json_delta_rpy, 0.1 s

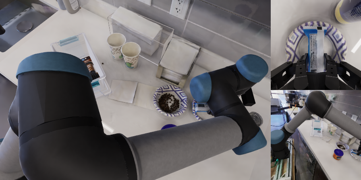R 703 -274 56, 0 0 -100, -80 -60 0, 34. Camera 302 -206 725, 35 29 -89, 65 -76 0

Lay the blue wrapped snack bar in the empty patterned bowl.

{"arm": {"grip": 0.00}}
